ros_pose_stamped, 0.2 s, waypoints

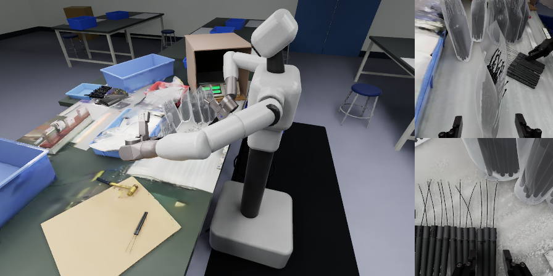R 321 -153 20, 47 -18 -86, -47 -88 -7, 34. L 493 159 140, -2 -91 -42, -98 -7 19, 69. Camera 17 951 818, 22 -76 -61, -96 -28 0
right_pose: {position: {x: 0.3212, y: -0.1528, z: 0.0200}, orientation: {x: 0.934, y: -0.243, z: 0.259, w: 0.027}}
right_gripper: {position: 0.0336}
left_pose: {position: {x: 0.4932, y: 0.1593, z: 0.1397}, orientation: {x: 0.651, y: -0.537, z: 0.335, w: 0.420}}
left_gripper: {position: 0.0690}

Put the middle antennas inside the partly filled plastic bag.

right_pose: {position: {x: 0.3145, y: -0.1652, z: 0.0160}, orientation: {x: 0.937, y: -0.237, z: 0.255, w: 0.032}}
right_gripper: {position: 0.0340}
left_pose: {position: {x: 0.4941, y: 0.1283, z: 0.1417}, orientation: {x: 0.647, y: -0.540, z: 0.334, w: 0.422}}
left_gripper: {position: 0.0293}
